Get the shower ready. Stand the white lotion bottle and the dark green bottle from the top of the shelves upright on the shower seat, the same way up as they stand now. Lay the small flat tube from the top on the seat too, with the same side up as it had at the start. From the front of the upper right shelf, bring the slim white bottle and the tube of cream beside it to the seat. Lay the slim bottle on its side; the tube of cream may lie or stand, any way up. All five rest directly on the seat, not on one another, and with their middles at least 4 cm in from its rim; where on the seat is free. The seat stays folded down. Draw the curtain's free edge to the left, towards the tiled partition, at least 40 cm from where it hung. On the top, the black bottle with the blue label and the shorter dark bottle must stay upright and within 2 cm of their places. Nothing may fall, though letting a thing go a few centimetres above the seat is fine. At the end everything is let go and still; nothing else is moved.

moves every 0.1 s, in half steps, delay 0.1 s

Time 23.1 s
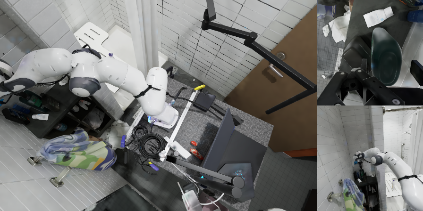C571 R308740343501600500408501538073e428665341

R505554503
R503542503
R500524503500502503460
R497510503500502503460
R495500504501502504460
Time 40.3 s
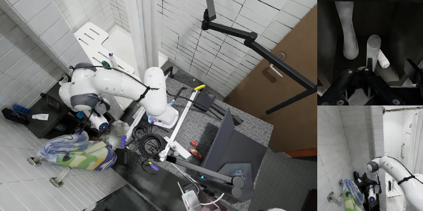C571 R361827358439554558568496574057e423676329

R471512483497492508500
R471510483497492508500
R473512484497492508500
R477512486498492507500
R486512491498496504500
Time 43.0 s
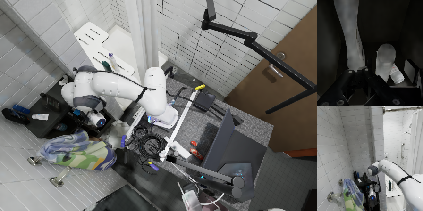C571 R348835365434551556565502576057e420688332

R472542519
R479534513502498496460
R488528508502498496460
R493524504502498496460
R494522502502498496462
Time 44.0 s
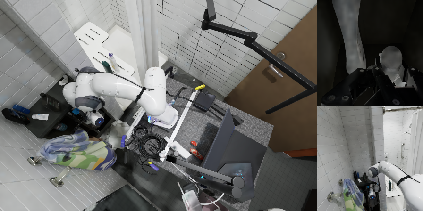C571 R343838367434550555564500577031e419693334

R506520500
R507520499
R510504496
R510490496
R525480480
R539472466
R548470455
R557466447
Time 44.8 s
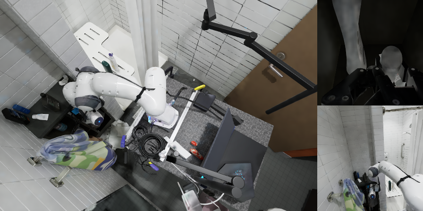C571 R343838367434551555564500577031e420693334

R550466457
R540466470
R531468484
R525468492501506504490
R520466493501506504490
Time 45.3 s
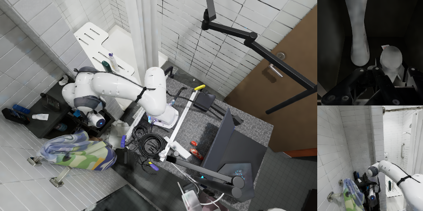C571 R347838362434553553562499578031e420690332

R520468493501506504490
R520476496
R520486498
R515498502
R510506505
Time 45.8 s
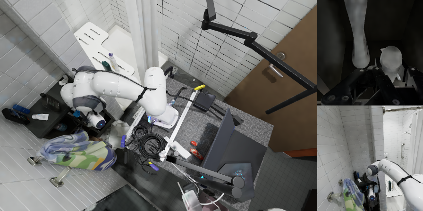C571 R349833360434552555564501577031e420686331

R502508506
R498508504
R495508504
R495508504
R495508504
R495508504
R495508504
R494508502
R494506502
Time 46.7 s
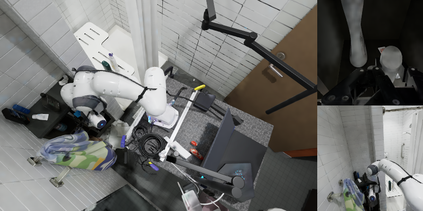C571 R351833361434552555564500576031e421685331

R494506500
R494504500
hold
hold
hold
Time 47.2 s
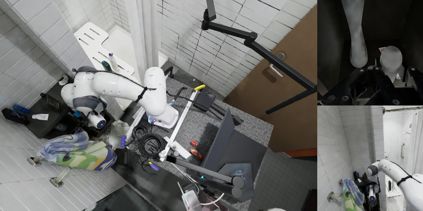C571 R350834361434551555564500576031e420686331

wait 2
R515494490
R526486478
R556476461500500497490
R584464445499502496490
R611460453498508491490
R627458469495512488490
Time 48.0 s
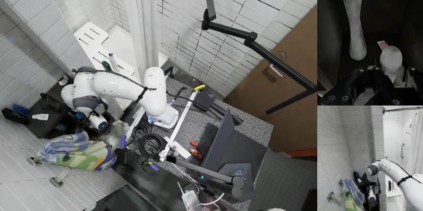C571 R355835357436554555566500575031e421685330

R651468506490522479490
R672480538488530474490
R684496565482540468490
R689504582479548467490
R688510596478558472490
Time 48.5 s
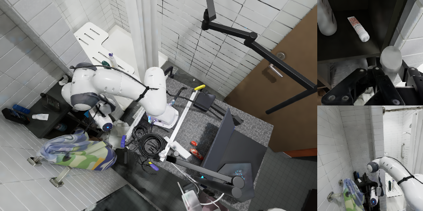C571 R382837360455566561577494563031e423678332

R683514603478562474490
R677516605479570479490
R673518606480574483490
R660518604481580490490
R652522604485582495490
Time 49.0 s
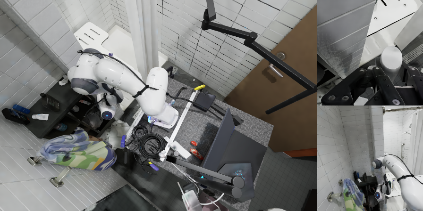C571 R417843383497579561597487522031e425677353

R638526600487584501490
R624530596490586504490
R599532592494586511490
R582534590496586514490
R565536589499584520490
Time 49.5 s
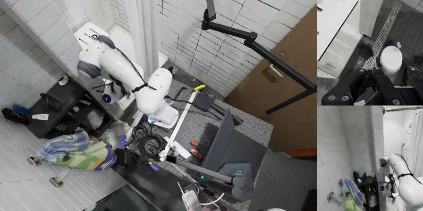C571 R438847402525582551596488473031e431679371

R555534587503582521490
R543534585505582524490
R534534582508582525490
R520532578511582528490
R512532577514580528490
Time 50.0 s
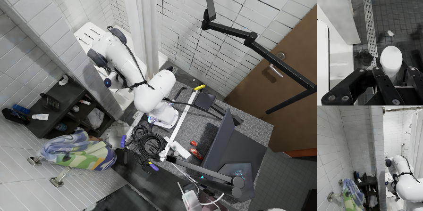C571 R448852422538586535564503423031e442685388

R499532575515580529490
R492534573515580529490
R483534571516580531490
R476536569516578531490
R467538566518578532490
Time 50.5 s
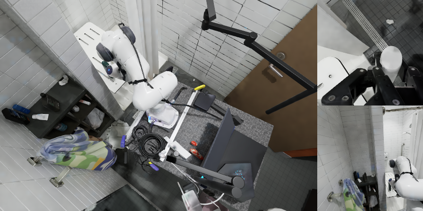C571 R448855436538589526521520404031e450690397

R462540565518578532490
R453540565519578534490
R447542567519578534490
R440546568519578537490
R435548568520576538490
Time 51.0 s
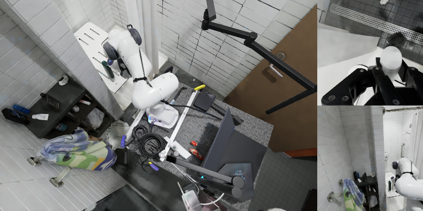C571 R442860451531593521467531411031e456698402

R429554570519576540490
R423560570517574541490
R425568563515566538490
R428576558515558535490
R446582542512542526490
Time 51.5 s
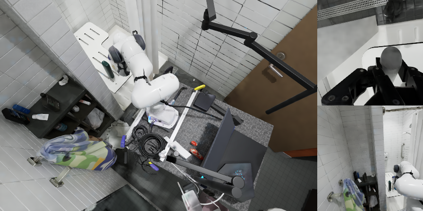C571 R430868464518596520424527441031e460710404

R458586528509528519490
R472582514505516512490
R478576508502508509490
R484560506501504504490
R488548505
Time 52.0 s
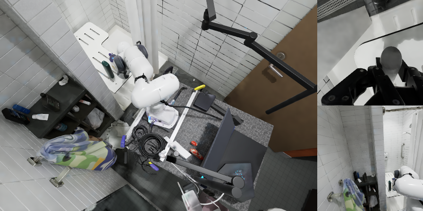C571 R425881468512597523414522455031e462727401

R491530505
R491518502
R493508501
R496504498
R496504495
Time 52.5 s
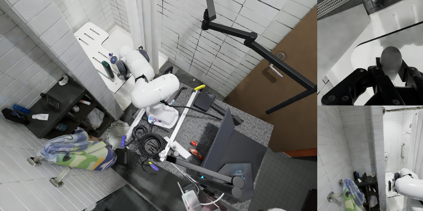C571 R424885469511596524413521456031e464735399

R498504494
R498504494
R497504497
R499504498
hold
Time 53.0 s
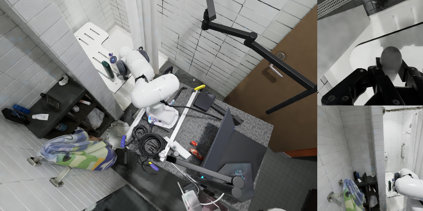C571 R424885469512597523413521455031e464735398

hold
R503502497
R502502496
R502502496
hold
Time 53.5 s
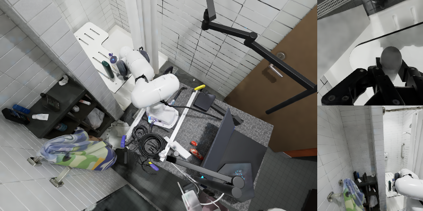C571 R424886469512597522413521455031e464736398

hold
R497496503
R497496503
R497496503501500502530
R498496501501500502530
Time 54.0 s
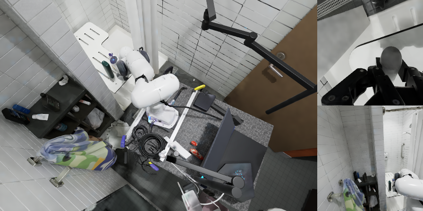C571 R424886468512597522413521455031e464736398

R498496501500500500530
R498494501500500500521
R497480497500500500508
R496464490
R505442472496492495500
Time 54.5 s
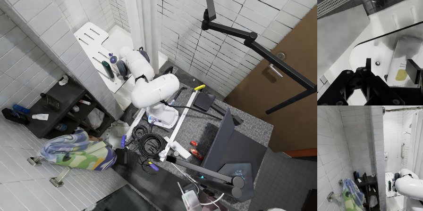C571 R423885469511597523413521455060e464734398

R516422454494486490500
R542422429489466478500
R565426411485450468500
R586438395480436462500
R597448386477430459500
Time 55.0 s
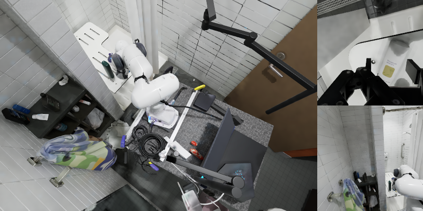C571 R424877462514597520423524441060e460721402

R601456385476426457500
R600460386476424457500
R592460390477422459500
R585460394479420460500
R578462397478418463500
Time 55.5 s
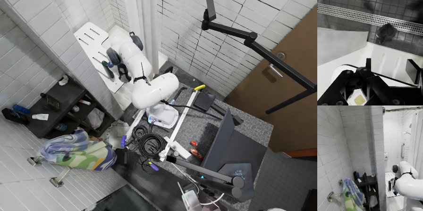C571 R437873443527595514464524410060e456709402

R573462401478418463500
R564462404478418466500
R559462406478418466500
R550462408479418470500
R543460409479416470500
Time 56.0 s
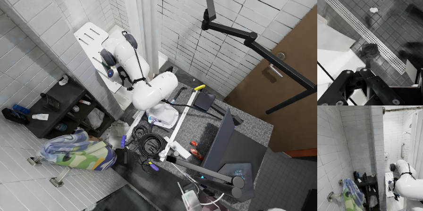C571 R446871424537592516516510402060e449703397

R531460411482416473500
R523460411482414473500
R511460413485414476500
R504460414487412476500
R493460413489412478500
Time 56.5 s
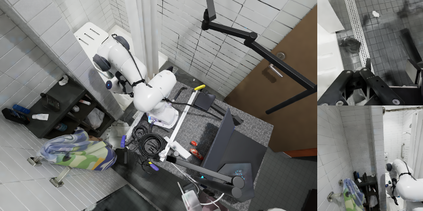C571 R447870405539589523564492423060e440700388

R484460415489412481500
R472460413491412484500
R462460414491412487500
R449458412495410488500
R439458412498410491500
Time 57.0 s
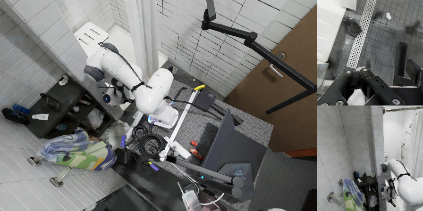C571 R439868386531589534593479468060e429698373

R426458413502410496500
R416458414502410499500
R401458417505410503500
R388458420509410508500
R370456428515414514500
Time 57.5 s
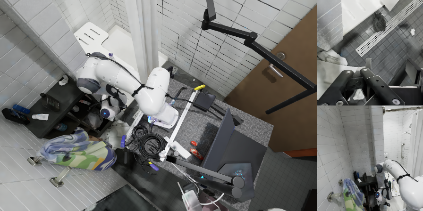C571 R422864367510589544595478522060e422694355

R352458431519416518500
R332458448524424524500
R315462462526432530500
R314464491526448533500
R315466513525460534500
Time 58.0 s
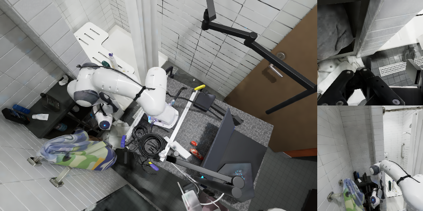C571 R393858354476582552577484561060e420691339

R324472539525474534500
R333480558523482533500
R356490563521488530500
R373496558518490527500
R405504543513492521500
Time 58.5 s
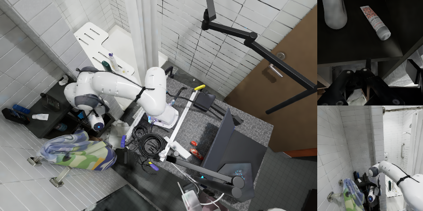C571 R362850361455567558573490568060e419694335

R429506531510492515500
R456508517506492510500
R474506510507492508500
R484504506504492505500
R488504505504492505500
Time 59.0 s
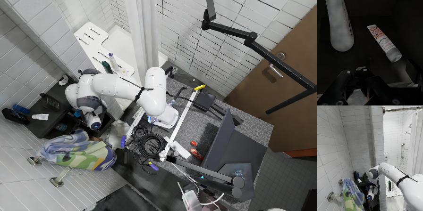C571 R352851365451562561573492568060e419699335

R490502504504492505500
R490502504504492505500
R493502504503494503500
R494502502
R497502500
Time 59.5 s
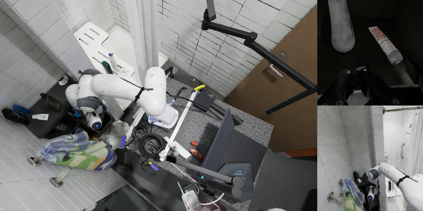C571 R351851366448560561571491570060e419700335

hold
hold
hold
hold
hold
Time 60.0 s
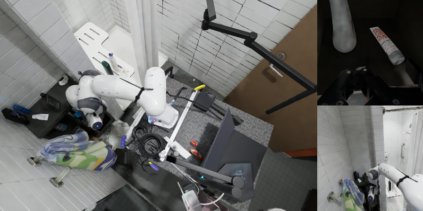C571 R351851365447560560571492570060e419701334

hold
R497502508
R490504516
R481510527
R475518535500500497500
R475526535500498494500
R476532537501498492500
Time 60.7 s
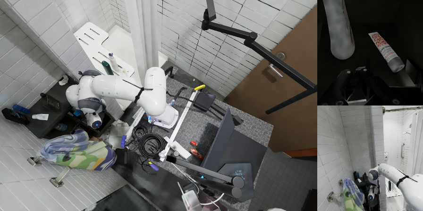C571 R348851370446558561571492570060e419703335

R478534533502496490500
R480532528504494489500
R480530526504494489500
R481530524504492486500
R483526520502494487500
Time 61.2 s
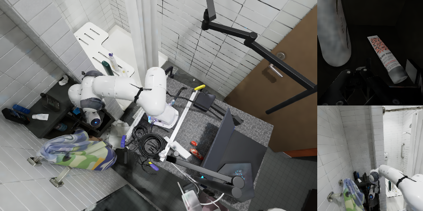C571 R344855374447558562569488571060e420708337

R487524519502494487500
R489522518502496490500
R490520516502496490500
R495516512501498492500
R497514508499500493500
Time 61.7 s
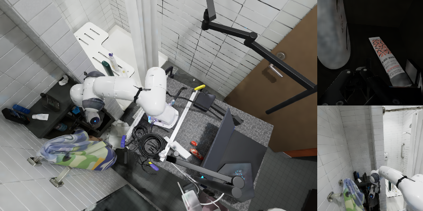C571 R342857377446558561566484573060e420712339

R500510506499500493500
R502508506499500493500
R502508506499500493500
R504508505498502494500
R502506506498502494500
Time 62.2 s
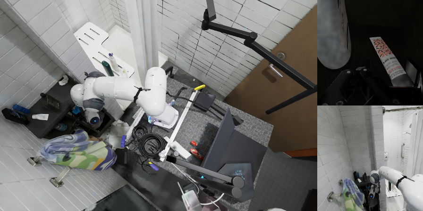C571 R341858377446558561565483574060e420713339

R504506505
R504504502
R503502500
R504502499
R504502499
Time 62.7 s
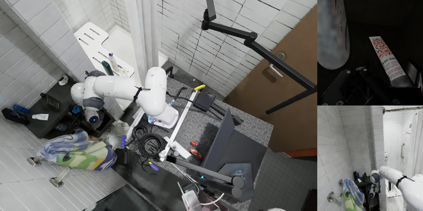C571 R341858378447560560565482574060e420713341

hold
hold
hold
hold
hold
R498498501501500502460
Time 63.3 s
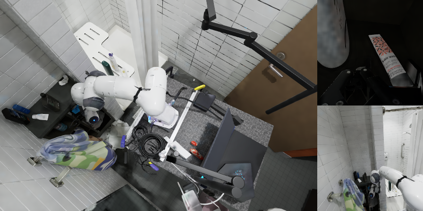C571 R342859378448560561565482574060e420713341

R498498501501500502460
R498498501501500502460
R500500497500500500460
R502504493497498500473
R502504493497498500475
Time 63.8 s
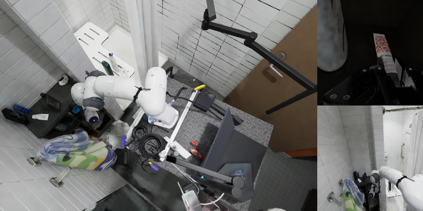C571 R341858379448559562566482573025e420713341

R502504493497498500475
R502504493497498500475
R502504493
R502504493
R502504493
R502504493
R502494493493504504490
R502486493489508509490
R509476486485512513490
R515466484485516516490
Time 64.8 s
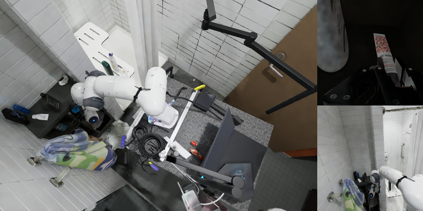C571 R341858378448560561568485572025e420713341

R521464484489514515490
R522460486492510512490
R516460497498506510490
R508460506502504506490
R502460511505502506490
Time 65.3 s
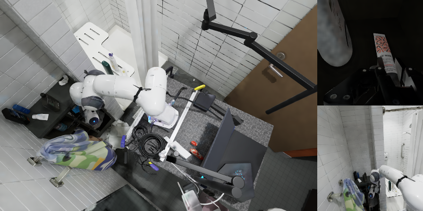C571 R344858373449563559573496568025e420710340

R499462514507502505490
R499464514507502505490
R499466514507500505490
R499470511505500506490
R501478507
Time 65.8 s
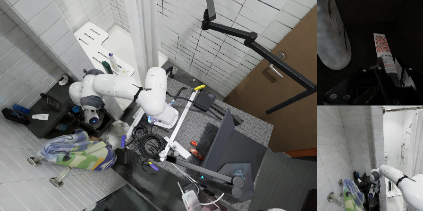C571 R344855375448561560574496567025e420708340

R503488503
hold
hold
R499504498
R496506498
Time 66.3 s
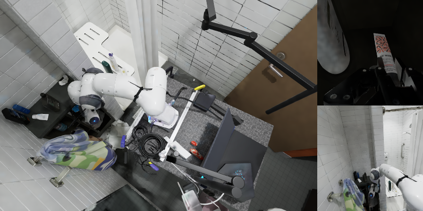C571 R345853375448560561574496567025e420705340

R496504498
R496504498
R497504500
R497504500
R496504501
R496504501
R508500493
R518494484
R538484467500500497490
R557474453
R585462436501490483490
R608450426499482472490
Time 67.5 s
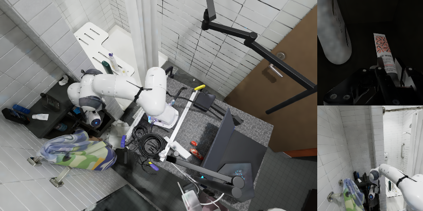C571 R348853370448560560573496568025e419703338

R629446429498470452490
R643448436496458437490
R657454458492452427490
R667458481489450424490
R682470519485454428490
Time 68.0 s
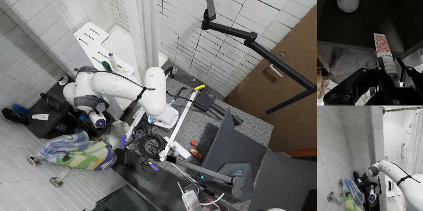C571 R370850356456576547552479582025e420689335

R691478545482460431490
R690488581481474442490
R684496604481484451490
R666502623485498465490
R653506635489506472490
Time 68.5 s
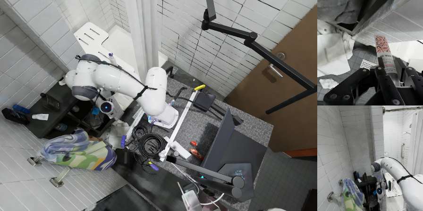C571 R406850370482593531524473593025e423682349

R633514646494518484490
R623520653498524491490e559516658
R603530660503532500490e570526659
R585536670508536506490
R554544676512542514490
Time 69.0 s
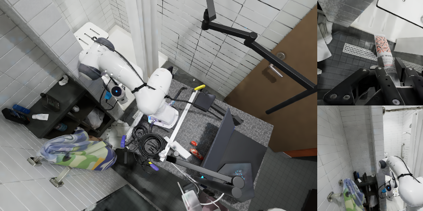C571 R427853397491594534536471589025e431684372

R526552679514546519490
R485558678517548525490e571578600
R454564676519550528490e561592579
R420570658519546528490
R401574645517544525490
